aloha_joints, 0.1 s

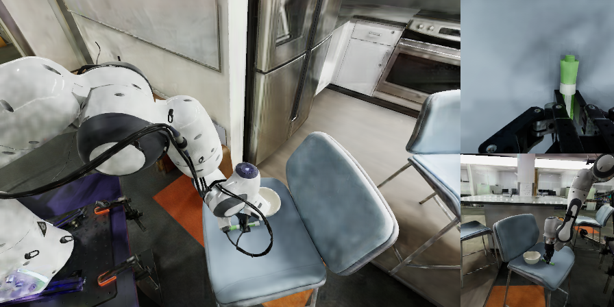R joints -12 67 5 -101 -18 166 21, 566 -44 13, -2 1 -100, 26 97 1, 16. Camera 349 -415 849, 30 64 -71, 90 -44 -2
[-0.206, 1.168, 0.079, -1.756, -0.310, 2.906, 0.370, 0.18]

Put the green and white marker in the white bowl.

[-0.201, 1.037, 0.049, -1.913, -0.328, 2.994, 0.379, 0.00]
